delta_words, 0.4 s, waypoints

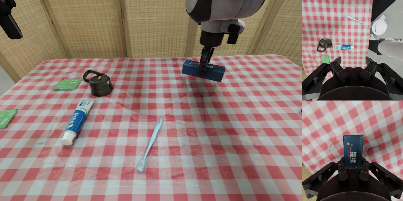R 208 306 507, 1 100 0, -45 0 -89, 48. L -250 80 221, 1 100 -2, 1 -2 -100, 85. Camera 375, -2 68 73, 100 2 0

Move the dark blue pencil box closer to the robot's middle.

R left 143 up 7 near 57 tipaway 0 close 40
